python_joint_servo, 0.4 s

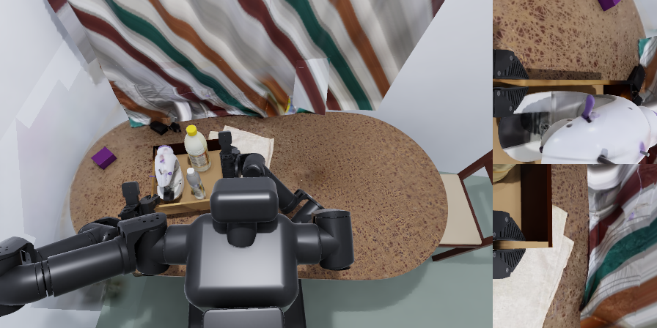R joints -25 -4 43 -108 -69 51 -78, 486 56 108, 72 7 -69, 11 -99 1, 9. L joints -44 129 -96 -158 88 -4 34, 259 355 125, 61 5 -79, 10 -100 1, 9. Camera -170 -11 1206, 47 0 -88, -2 -100 -1
right.servo_j([-0.439, -0.072, 0.744, -1.888, -1.201, 0.885, -1.356])
right.gripper.move(0.009)
left.servo_j([-0.773, 2.244, -1.684, -2.766, 1.541, -0.076, 0.591])
left.gripper.move(0.009)

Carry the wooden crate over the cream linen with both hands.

right.servo_j([-0.486, -0.049, 0.908, -1.825, -1.219, 0.771, -1.369])
right.gripper.move(0.000)
left.servo_j([-0.738, 2.351, -1.890, -2.715, 1.396, -0.199, 0.473])
left.gripper.move(0.000)
